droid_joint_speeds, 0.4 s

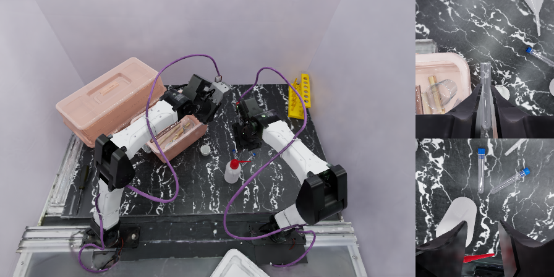R joints 22 85 73 -56 3 12, 289 -192 144, 37 8 -93, 17 -99 -2, 38. L joints -42 120 119 -44 6 8, 399 -66 198, 46 -54 -71, -78 -63 -3, 11. Camera -153 -28 897, 54 -3 -84, -2 -100 2

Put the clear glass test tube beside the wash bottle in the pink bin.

[0.03, 0.18, -0.28, 0.46, 0.05, 0.05, 0.58, 0.23, -0.09, -0.23, -0.08, 0.16, 0.16, 0.97]
